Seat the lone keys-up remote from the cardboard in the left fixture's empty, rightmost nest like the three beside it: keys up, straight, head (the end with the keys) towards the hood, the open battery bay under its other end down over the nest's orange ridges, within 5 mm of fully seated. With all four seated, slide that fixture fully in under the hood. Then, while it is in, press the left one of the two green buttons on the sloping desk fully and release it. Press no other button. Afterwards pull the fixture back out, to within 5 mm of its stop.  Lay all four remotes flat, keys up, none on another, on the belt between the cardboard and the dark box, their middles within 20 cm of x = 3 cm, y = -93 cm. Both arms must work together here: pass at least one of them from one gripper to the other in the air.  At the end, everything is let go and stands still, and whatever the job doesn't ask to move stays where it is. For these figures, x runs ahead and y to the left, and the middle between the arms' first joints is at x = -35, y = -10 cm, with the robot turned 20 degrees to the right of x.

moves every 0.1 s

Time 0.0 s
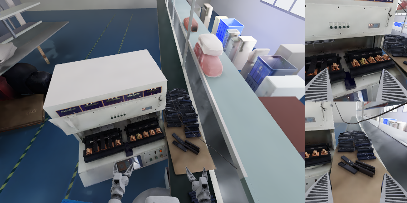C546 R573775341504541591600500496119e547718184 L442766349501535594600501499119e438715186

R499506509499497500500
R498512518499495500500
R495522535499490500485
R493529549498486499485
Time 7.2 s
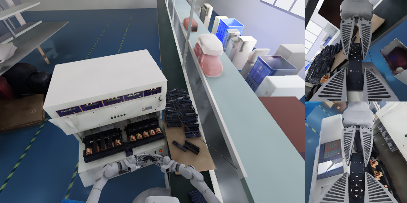C546 R491807373420539546500423564035e590761256 L482808374581538544499576435039e396744265

L500498500500500500462
L500498500500500500462
L500498500500500499462
R500500500501500500522
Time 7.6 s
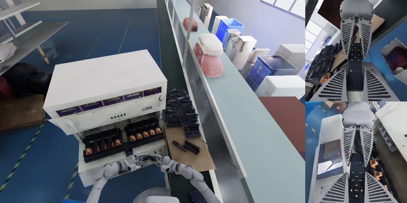C546 R491807373420538547500423564035e590761255 L482808374581539543499576435039e396744265

R500500500501500500522
R507495495500500500521 L490498500
R515492489500500499505 L481497499
R523492484498502499500 L463496501500498499490
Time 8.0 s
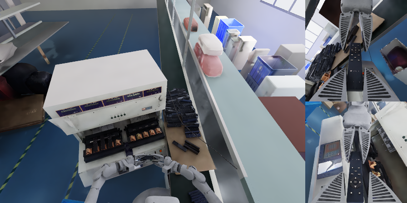C546 R495804370420538547500423563055e592760252 L477807374581538544501575434039e395742265

R526496481496503498500 L450495502499495498490
R517516489491508496491 L450496508495486494490
R507534499487512495491 L457498511493479490490
R498542508485515495486 L464502513490473487490
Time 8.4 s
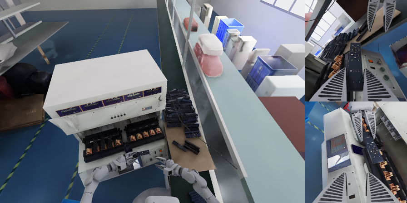C546 R500812367429549550505432573044e592759246 L458804380573533559523570433039e393740258

R495544514484516494491 L469503514489471486490
R493543518485516494487 L470504513489470485490
R493541520485516495492 L470503514489469485490
R494542519485516495488 L470502515489469485490
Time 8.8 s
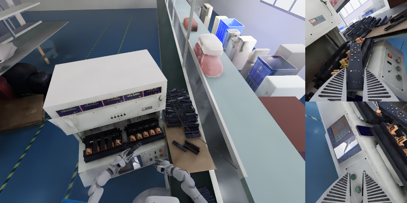C546 R498832371444566550517450585026e577764249 L445803389549531581563552442039e399744242

R493542520485516494492 L469500515490469485490
R493542520485516494487 L468500516490469485490
R492542521485516494491 L468499517490469485490
R492540519486515494491 L469498517490469485490
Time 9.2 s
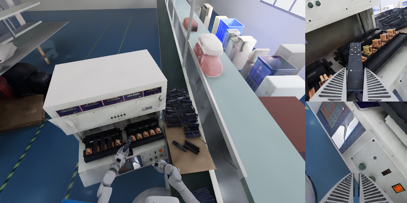C546 R495851376460581544532468589008e559766261 L431803396516538591591530471039e411751236

R492537518487515495500 L470496519491469485490
R493527515490511496493 L471495520491470485490
R493518512493508497500 L472494521492470485490
R496507508497504498500 L474495523493473486490
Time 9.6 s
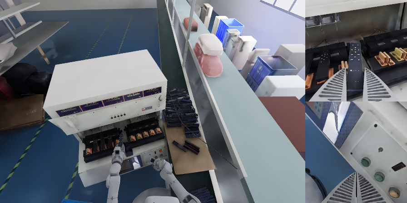C546 R493862380470588537543478588000e546763273 L418803403486550585599511510039e427762247

R498500505 L477497525494476487490
R501499503 L477503530496483491490
R501500502 L480510535498490494490
L483511528499495497490
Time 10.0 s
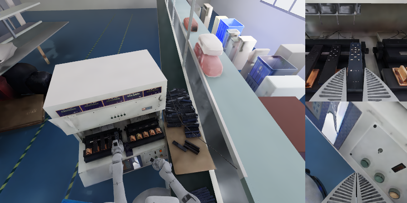C546 R493862381471588537543478587000e545763274 L409807414474558577595502530039e437766266

R501499502 L489507521
L494502512
L497498505
L499497503
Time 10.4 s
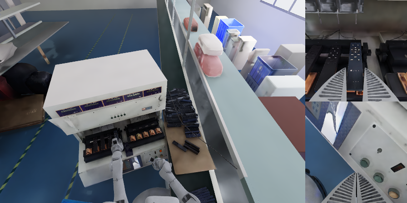C546 R493862381471588537544478587000e545763274 L407808418474558577595501532039e437765270

L500498502
L500499502
hold
hold
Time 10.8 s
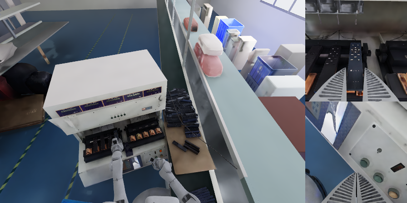C546 R493862381471588537544478587000e545763274 L407808418474558577595501532039e436765271

hold
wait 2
L501502500500501499490
L501504500500501498490
L500506499
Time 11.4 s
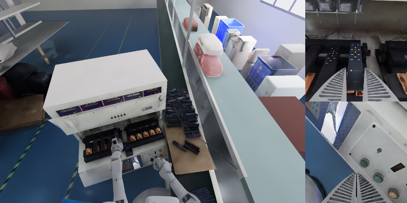C546 R493862381471588537544478587000e545763274 L407809419475558577595499531039e436765270

L500506499
L501505499
L501506499
L501507499
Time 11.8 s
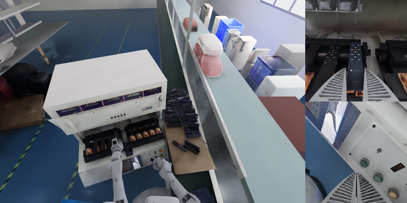C546 R493862381471588537544478587000e545763274 L407810419475558578595499531039e436765270

L501507498
L501506498
L501505498
L501504499
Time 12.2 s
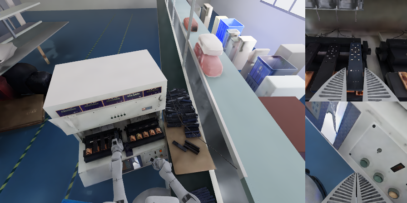C546 R493862381471588537544478587000e545763274 L407811419475558578595499531039e436765270

L501503499
L501503498
L501502499
L501502499
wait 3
L500500499500500500519
L500500499500500500519
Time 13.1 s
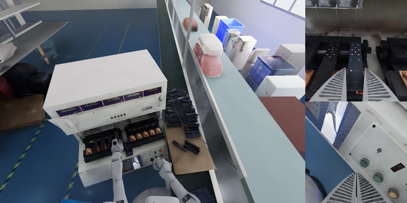C546 R493862381471588537544478587000e545763274 L407812418475558577595499531046e436765270

L502490495500500500518
L504480491
L500477484
L494477480
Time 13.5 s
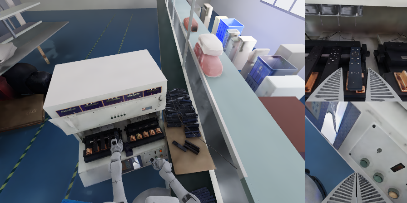C546 R493862381471588537544478587000e545763274 L407804415475558578595499531056e436765267

L471488477501499501500
L453498476
L439501473501498502500
L436499473502498502500
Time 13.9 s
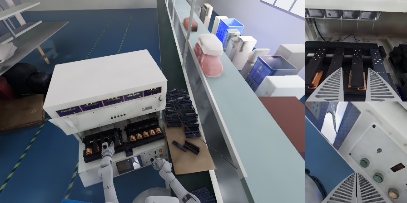C546 R493862381471588537544478587000e545763274 L388802406473556579594499533056e428764259

L434502472502498502500
L433503472
L435502473501499502500
L435501473501498503500
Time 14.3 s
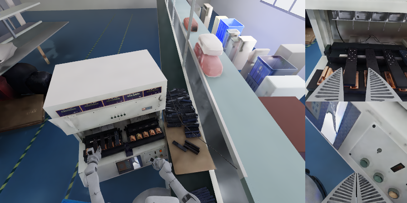C546 R493862381471588537544478587000e545763274 L360803395470553579594500535056e418760251

L445505478
L453507483501499501500
L470513495
L482519503
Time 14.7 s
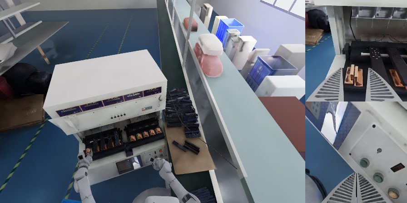C546 R493862381471588537544478587000e545763274 L344807391469552579593500536056e412756249

L492518509
L494514509
L496507506
L497501502
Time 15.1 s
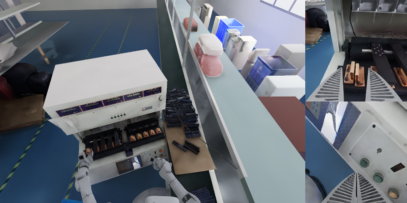C546 R493862381471588537544478587000e545763274 L343813393469552580593500536056e411756252

L498498501
L498499501
L498499501
L498499500
hold
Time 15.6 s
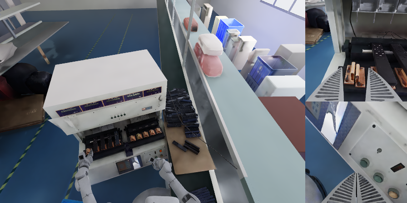C546 R493862381471588537544478587000e545763274 L343812393469552580593500536056e411756253

hold
L499499500500500501473
L500499500500500501473
L500500500500500500460
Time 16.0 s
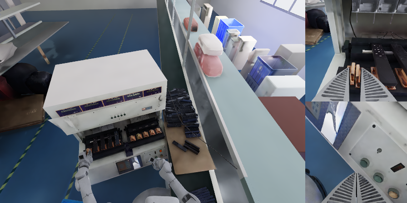C546 R493862381471588537544478587000e545763274 L342812393469552580593501536022e411756253

L499500500500500500475
L500500500500500500482
L500500500500500500482
L500500500500500500482
L497500507
L495500515
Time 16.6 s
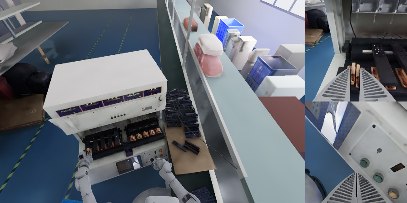C546 R493862381471588537544478587000e545763274 L342812395469552580593501536019e410756255

L491500525
L489500531
L488500534
L487500534
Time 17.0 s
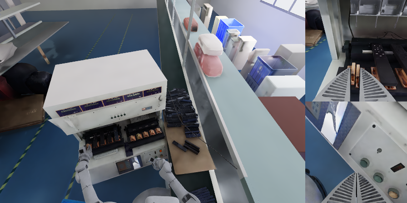C546 R493862381471588537544478587000e545762274 L338812407469551580593501536019e407753266

L487500535
L488500535
R499505504498499500500 L488500534
R497509508496498500500 L487500534
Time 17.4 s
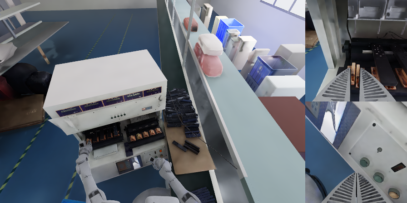C546 R493863382471589535543479588000e544762277 L333812421469551580593501536019e403747281

R495510511495497500500 L488500532
R495510514495497500500 L489499529
R495508514496498501500 L492500521
R495506513497498501500 L495500514
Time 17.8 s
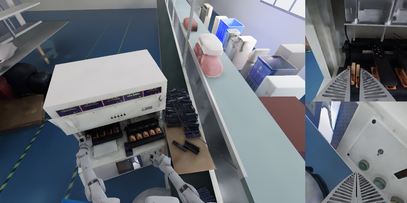C546 R492868386470591528540485591000e541757288 L330812431469551580593501536019e400739294

R496505511 L497500508
R496503510 L499500504
R497501506
R498499502
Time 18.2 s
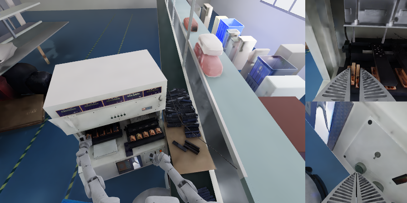C546 R491869389470591527539486591000e539754293 L330812432469552580593501536019e399737296

hold
hold
hold
hold
R499501500
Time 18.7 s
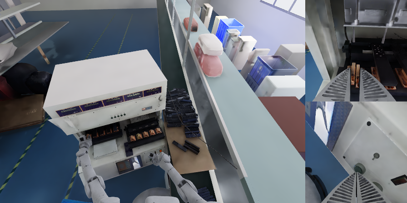C546 R491869389469591527539486591000e539754293 L330812432469552580593501536019e399737296

R498502501
R498502503
R498500504
R499499504
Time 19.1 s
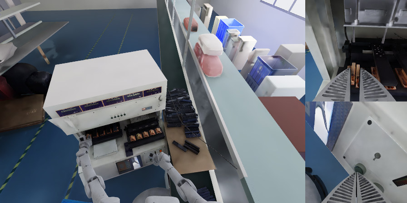C546 R491870390469591527539486591000e538753294 L330812432469552580593501536019e399737296

R499499504
R499499504
R499499503
R499499503
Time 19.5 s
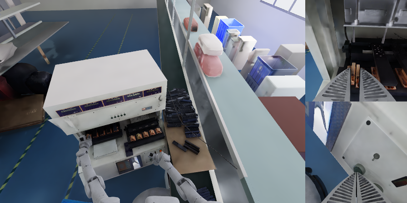C546 R491870390469591527539487591000e538752295 L330812432469552580593501536019e399737296

R498498503
R498498503
R499499503
R499499503
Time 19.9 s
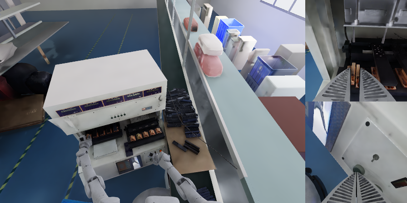C546 R490870391469591527539487591000e538752296 L330812432469552580593501536019e399737296

R499499503
R499498503e505500503
R499498503e505501503
R500500500
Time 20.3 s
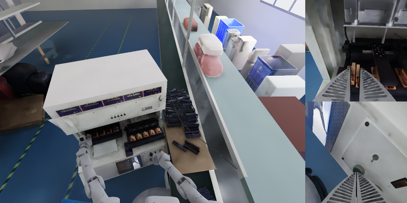C546 R490870391469591527539487591000e539752296 L330812432469552580593501536019e399737296

R500500500
hold
hold
hold
R502492494
